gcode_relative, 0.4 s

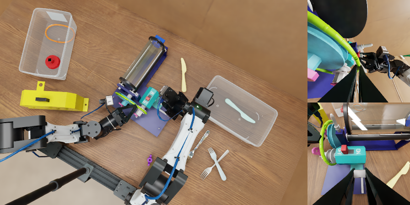R 420 -143 119, 7 73 -68, 99 -10 0, 22. L 329 -54 139, 89 -44 -11, -2 -28 96, 6. Camera 271 -180 959, 14 8 -99, 49 -87 0

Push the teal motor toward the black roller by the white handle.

T1 G91 G1 X0.0 Y0.0 Z0.0 A0.0 B0.0 C0.0 S0.0
T2 G91 G1 X-0.1 Y-7.0 Z0.5 A0.0 B0.0 C0.0 S0.0
